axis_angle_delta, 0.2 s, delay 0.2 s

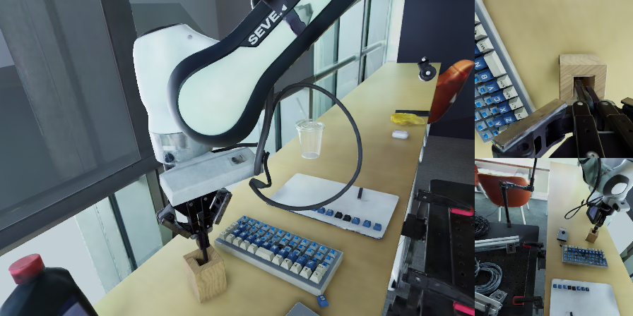R 661 278 113, -2 0 -100, 40 92 -1, 8. Camera 352 557 450, 56 -72 -41, -81 -57 -9

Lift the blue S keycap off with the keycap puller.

position: 0.4 0.2 -0.3; rotation: 0.28 -0.96 0.04 1.3; gripper: 0.0
